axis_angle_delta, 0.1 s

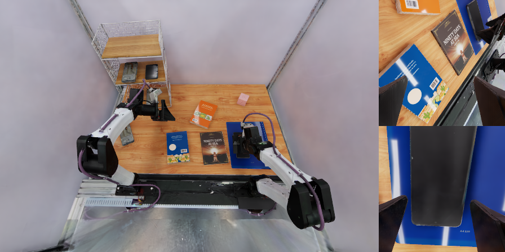R 221 -287 44, 51 -4 -86, 3 -100 6, 83. L 332 136 191, 29 -81 -50, -41 -58 70, 84. Camera -114 11 864, 51 2 -86, 2 -100 -1

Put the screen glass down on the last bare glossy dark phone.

right position: -0.8 0.0 -1.0; rotation: 0.70 0.38 -0.60 1.6; gripper: 8.4
left position: 0.0 0.0 0.0; rotation: -0.68 0.21 -0.70 0.1; gripper: 8.4
